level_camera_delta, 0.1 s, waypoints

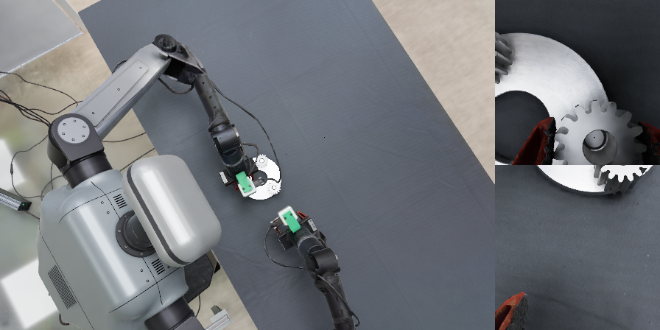R 127 1150 -48, -26 87 42, 84 0 54, 70. L -6 1184 69, 22 86 -46, -90 -1 -44, 42. Camera 1231, 0 99 11, 100 0 0

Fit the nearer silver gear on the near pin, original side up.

R500501499501499500501 L500504500502500500458
